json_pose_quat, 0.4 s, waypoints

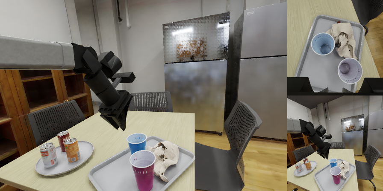R 377 -152 245, 48 -24 -84, -37 -93 5, 28. Camera -31 -349 452, 94 24 -23, 23 -97 -8
{"arm": {"position": [0.377, -0.152, 0.245], "rotation": [0.078, 0.944, -0.174, 0.268], "gripper": 0.028}}

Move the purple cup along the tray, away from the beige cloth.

{"arm": {"position": [0.381, -0.166, 0.213], "rotation": [0.086, 0.945, -0.192, 0.251]}}
